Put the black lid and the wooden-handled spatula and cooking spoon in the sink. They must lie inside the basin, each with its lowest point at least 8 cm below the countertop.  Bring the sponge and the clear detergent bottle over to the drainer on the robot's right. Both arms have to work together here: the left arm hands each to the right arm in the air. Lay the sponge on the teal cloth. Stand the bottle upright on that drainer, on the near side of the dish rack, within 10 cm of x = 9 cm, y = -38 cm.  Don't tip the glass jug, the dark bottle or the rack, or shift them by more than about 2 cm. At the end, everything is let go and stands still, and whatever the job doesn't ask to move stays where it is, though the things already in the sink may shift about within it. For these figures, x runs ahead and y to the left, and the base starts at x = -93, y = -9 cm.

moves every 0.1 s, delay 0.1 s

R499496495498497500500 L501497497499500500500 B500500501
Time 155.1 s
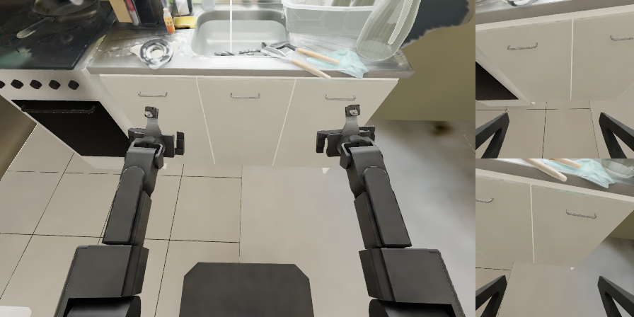C559 R572629349509552585599486499099e578608231 L441631351494552585599513499099e433608233

R497494489496494499500 L501494494498499499500
R498486480495491498500 L503487489497499498500
R498484472492488498500 L505484484496499498500
R496480469492485497492 L507481478495499497500
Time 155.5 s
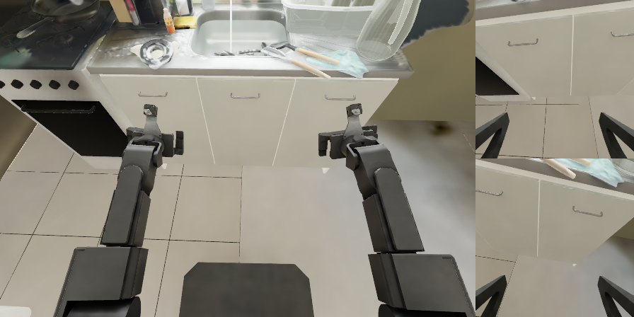C559 R570626343499560580598486512099e583606228 L441628347493558581599513499099e433608231

R497476470492485496492 L509478476494498496500
R497476469492485497492 L509474475494498495500
R495477469492484497500 L510472475495498495500
R497478468492485496493 L508472474495498496496
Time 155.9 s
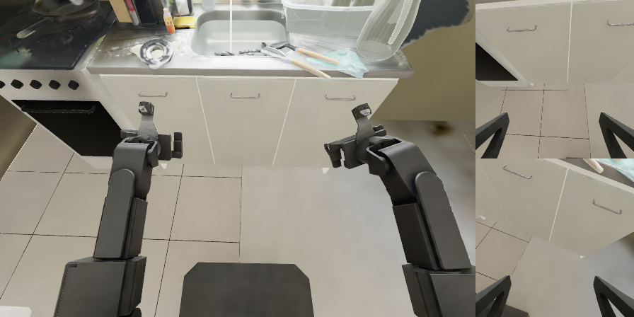C559 R568619331483570569593487535088e595602224 L443621338493568573600509501099e434609228

R498477469492485496495 L508474473494498496500
R497478468492484497494 L508474474494498496495
R498479469492485497500 L508473475494497495500
R498481468491485496494 L508474475494497495500
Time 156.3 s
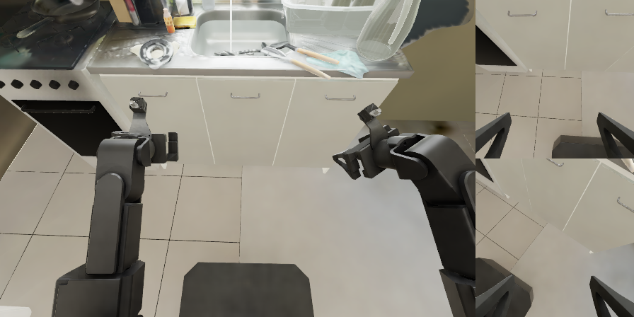C559 R566611319472579554583491556080e606595222 L445612327494577563600505504093e436609226

R496481468491484496500 L508475476495498496500
R497484474493487496494e538468507 L506479483497499497500
R497487482496491497500e537467508 L504484489499499498500
R499492484496491496500 L502490493
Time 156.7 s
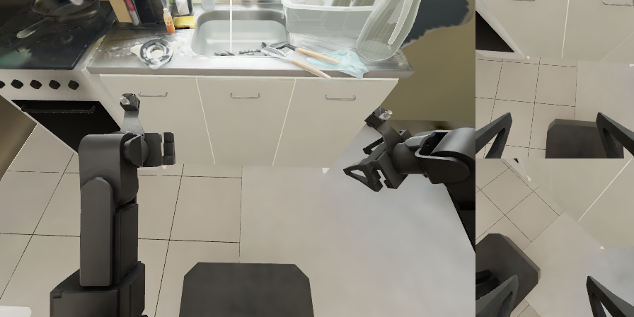C559 R565606308467586539572496569072e616587223 L447606319495582557600502505093e438609226

R496491490497493499500 L503492495500499498500
R495492493498495499500e519478510 L502493495
R498493494499496498500e523472511 L502493496499499499500
R500494491498494497500 L502493496e418473516
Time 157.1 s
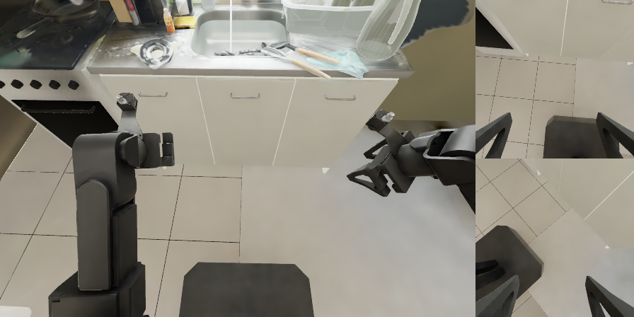C559 R564603304465587533567499574072e625578225 L448604317497583556599496510093e425603230

R497494493498495499500 L501494495498501501500e370444542
R496494493498495499500e513480509 L492493495497505508500e384437548
R498495495499496499500e516476510 L496491499500506506500
R502497497500497497500 L509495500501504501500e493493509
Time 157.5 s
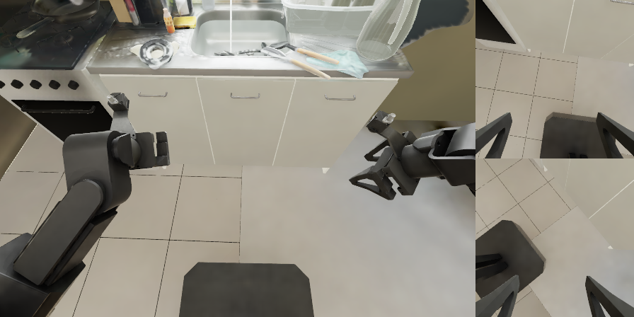C559 R564602302464588530564500577072e629573227 L445602316493584554600502510093e401592239

R498498498 L509499498
R497498499 L506500499
R497498499 L504499500
R497498500 L503499500
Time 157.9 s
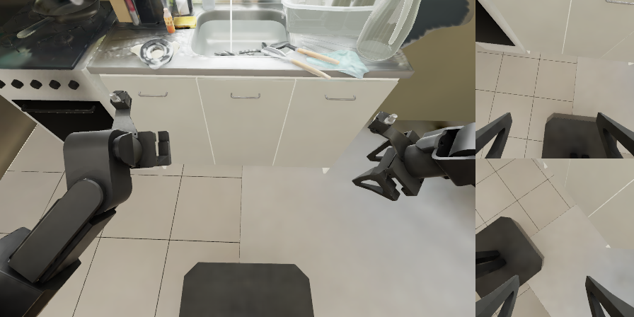C559 R564602302464588530564499577072e631569228 L446602316494584554600501509093e400591241

R498499499 L503499500
L503499500
hold
hold
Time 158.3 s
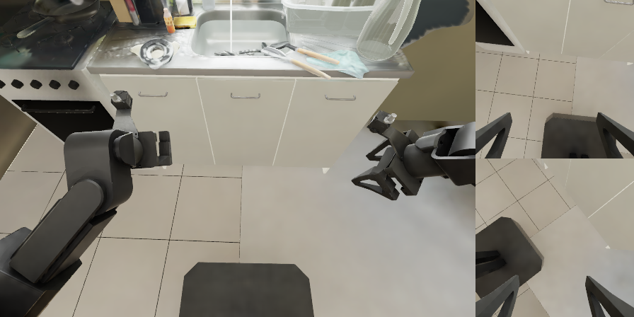C559 R563601302464588530563499578072e631569228 L447602316495584555600500508093e400591241

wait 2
B505500500
B510501500
B515501500
B519501500
B520501500
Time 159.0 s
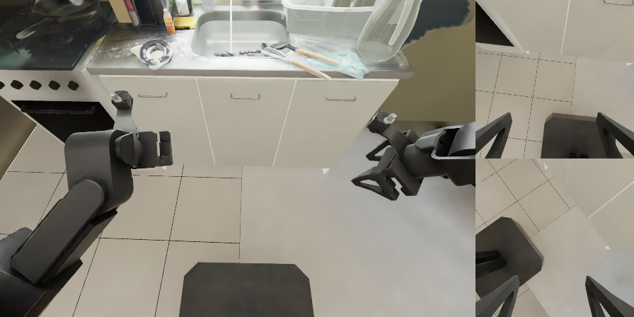C559 R563601303464588530563499578072e631569229 L447602317495584555600500508093e400591242

B521502500
B521502500
B521502500
B521502500
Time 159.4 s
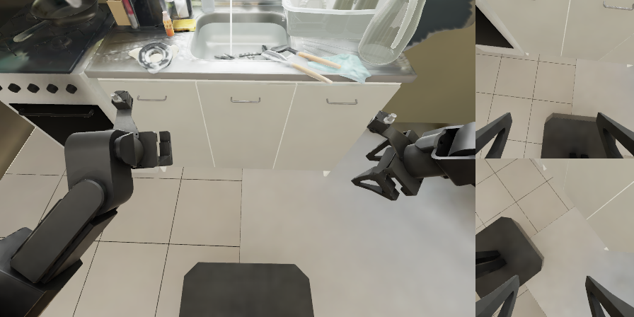C560 R565600300464588530563499577072e633568226 L450600314495584555600500508093e403589239

B521502500
B521502500
B521502500
B521502500
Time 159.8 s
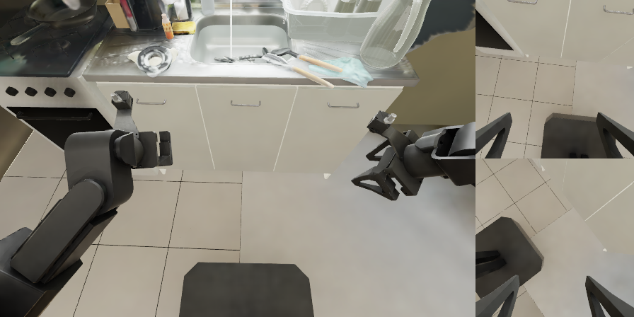C560 R564601303464588530563499578072e632569229 L448602317495584555600500508093e401591242

B521502500
B521502500
B521502500
B521502500
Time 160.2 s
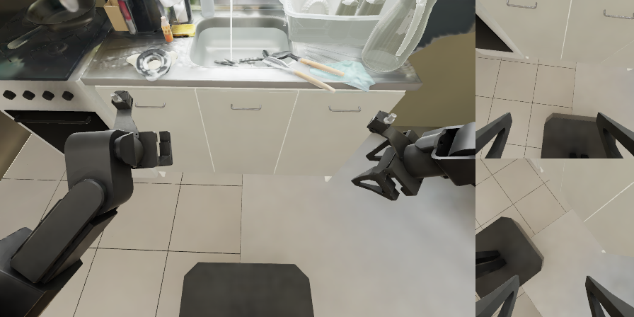C559 R560601303464588530562499578072e629569230 L444601316495584555600500509093e398590241

B521502500
B521502500
B520502500
B520502500
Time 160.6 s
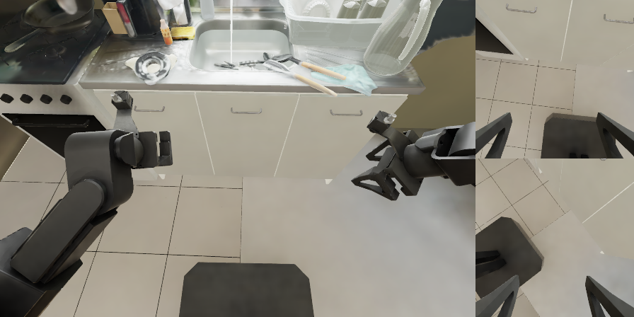C559 R565601302464588530563499578072e633570228 L449602316495584555600500508093e402591241

B520502500
B521502500
B521502500
B521502500
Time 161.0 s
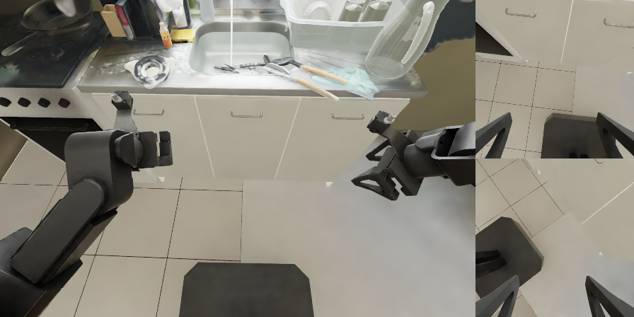C560 R562599304464588530563499578072e630567230 L446600318495584555600500508093e399589243

B521502500
B521502500
B521502500
B521502500
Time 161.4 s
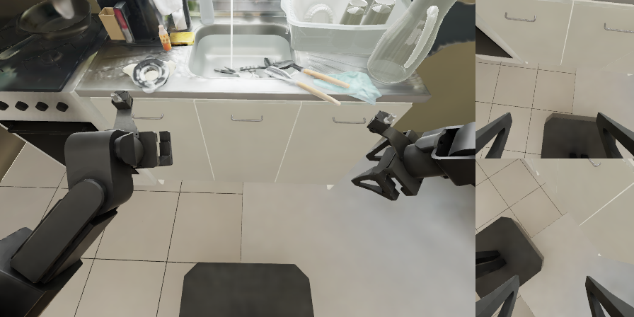C560 R563601302464588530563499578072e631569229 L447602316495584555600500509093e400591240

B521502500
B521502500
B521502500
B521502500
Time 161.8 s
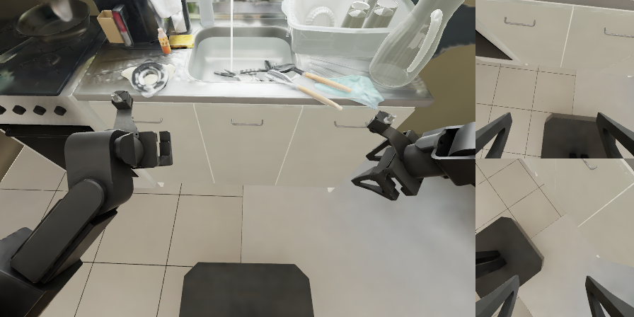C560 R564601303464588530563499578072e632569229 L448601317495584555600500508093e401590242

B521502500
B521502500
B521502500
B521502500
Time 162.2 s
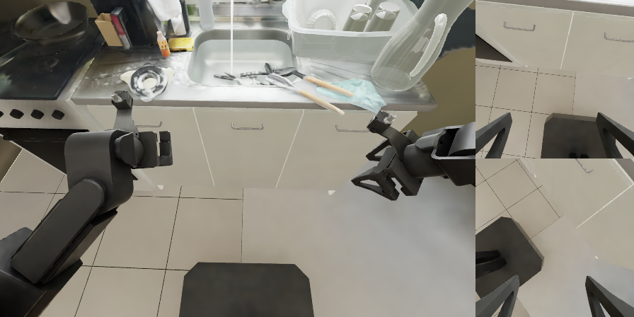C559 R562600303464588530563499577072e630568229 L447600318495584555600500508093e399589243

B521502500
B521502500
B521502500
B521502500
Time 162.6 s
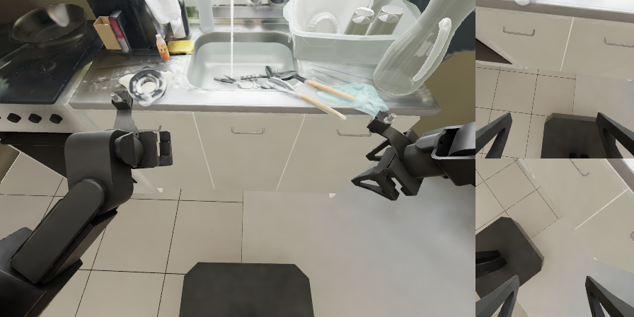C559 R563601302464588530564499577072e630569227 L447602317496584555600500507093e399591243

B521502500
B521502500
B521502500
B521502500
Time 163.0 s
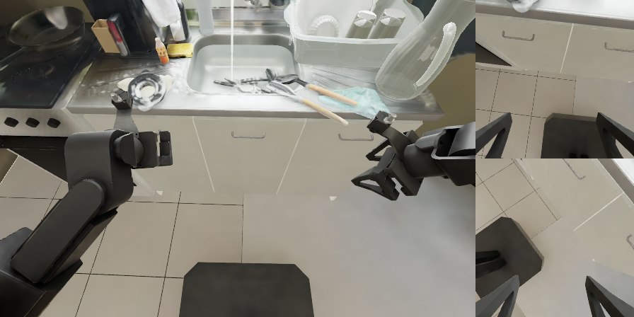C560 R563602303464588530563499578072e632570229 L447602316495584555600500509093e401591241

B521502500
B520502500
B520502500
B520502500
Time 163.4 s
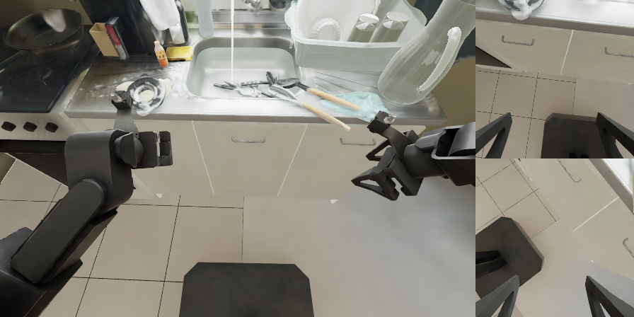C560 R564600301464588530563499577072e632568227 L448601316496584555600500508093e401590241

B521502500
B521502500
B521502500
B521502500
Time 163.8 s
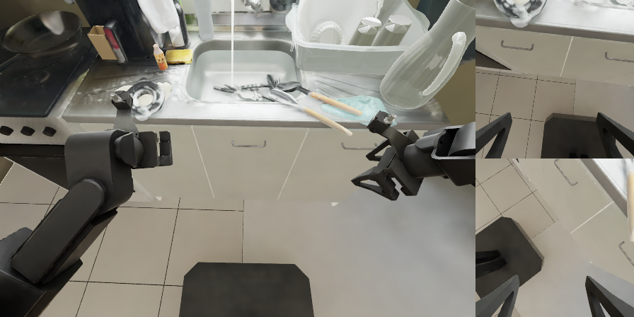C560 R564602303464588530562499578072e633570230 L448602316495584555600500509093e402591241

B521502500
B521502500
B521502500
B521502500
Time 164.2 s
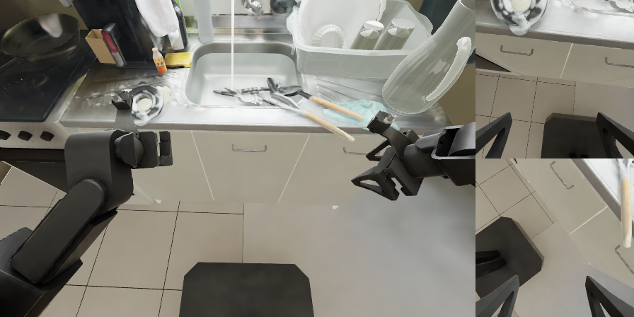C560 R565605299464588530563499578072e634573226 L449606313495584555600500508093e403595238

B521502500
B521502500
B521502500
B521502500
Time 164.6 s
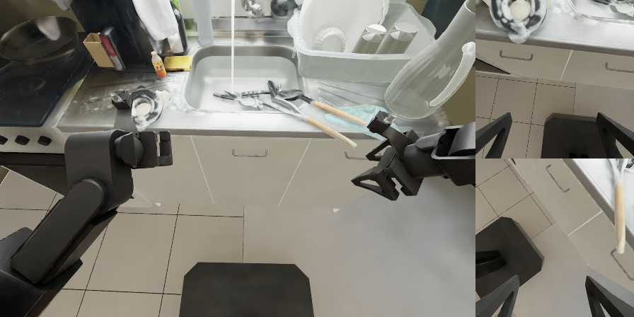C560 R567605303464588530563499577072e635573229 L451605318495584555600500508093e404594243

B521502500
B521502500
B521502500
B521502500
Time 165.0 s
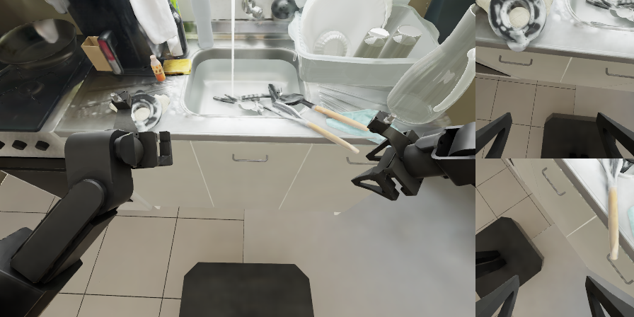C559 R564599304464588530564499577072e631567229 L448599319496584555600500507093e400588244

B521502500
B521502500
B521502500
B521502500
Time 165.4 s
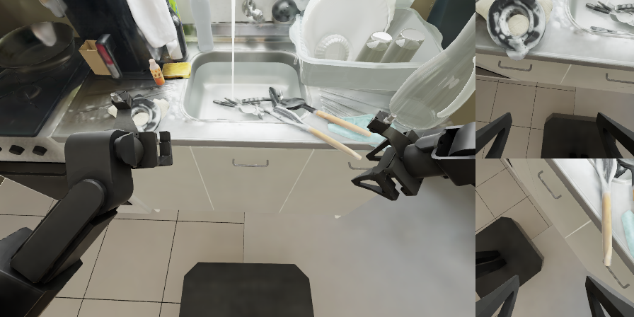C559 R564600304464588530564499577072e631569230 L448601319496584555600500507093e401590244

B521502500
B521502500
B521502500
B521502500
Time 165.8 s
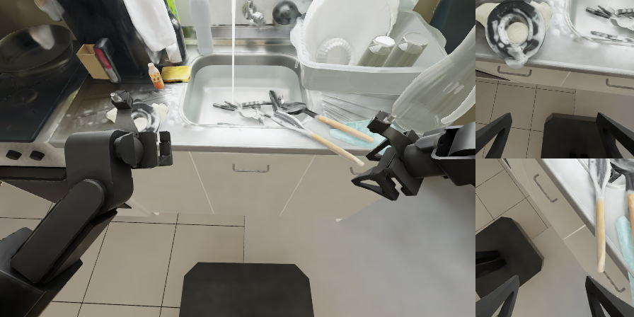C559 R563601306464588530564499577072e630569232 L447601321496584555600500507093e399590246

B521502500
B521502500
B521502500
B520502500
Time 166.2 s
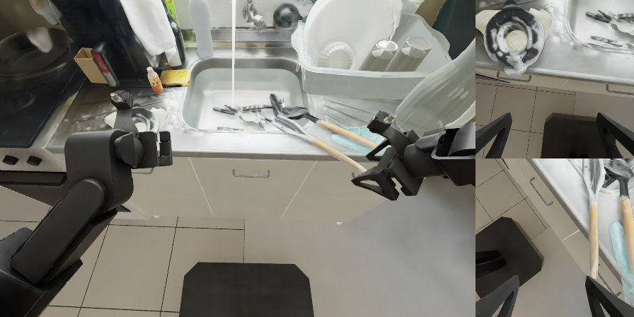C560 R561598304464588530563499578072e629566230 L445599318495584555600500508093e398588243

B520502500
B520501500
B521501500
B521502500
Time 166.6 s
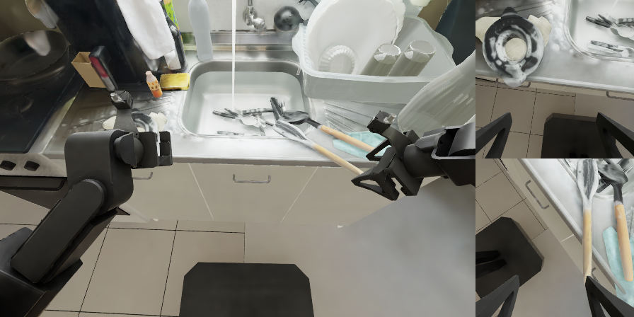C560 R563602301464588530563499578072e631570228 L447602315495584555600500509093e400591239

B521502500
B521502500
B521502500
B521502500
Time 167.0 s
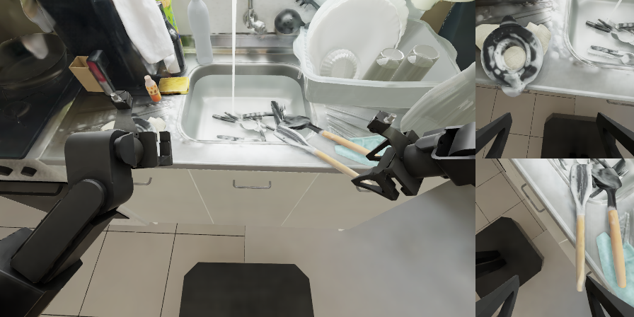C560 R564600302464588530563499578072e633568228 L449600315495584555600500508093e402589240

B521502500
B521502500
B521502500
B521502500
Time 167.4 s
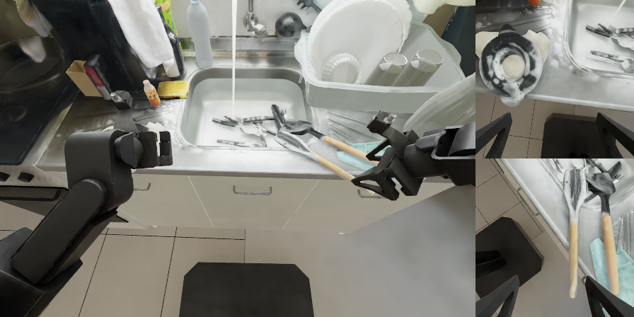C560 R565601302464588530562499578072e634569229 L449602315495584555600500509093e403591240

B521502500
B521502500
B521502500
B521502500
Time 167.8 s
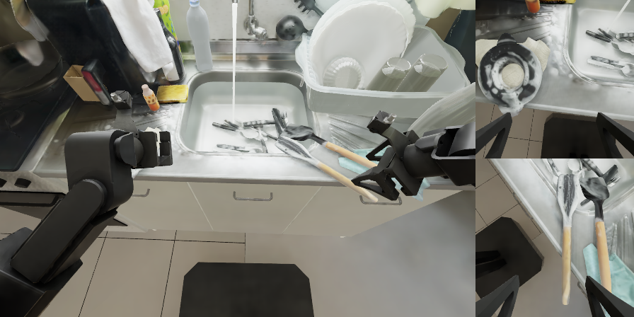C559 R562602303464588530564499577072e629570228 L446602318496584555600500507093e398592243

B521502500
B521502500
B521502500
B521502500
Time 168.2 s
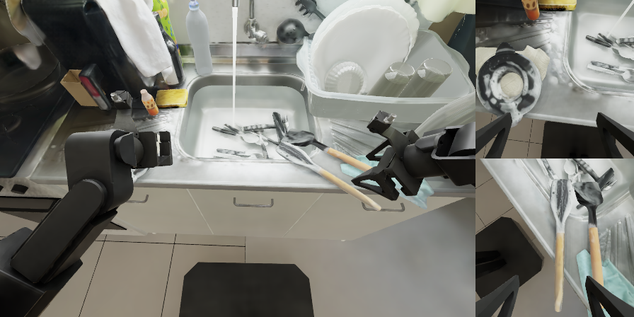C559 R563600306464588530562499578072e631568233 L447601319495584555600500509093e400590244

B521502500
B521502500
B521502500
B516501500
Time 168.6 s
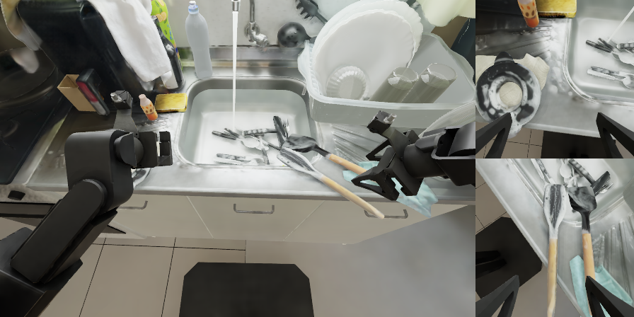C560 R559601306464588530563499577072e627569231 L443601320495584555600500508093e396590244

B511501500
B506501500
hold
hold
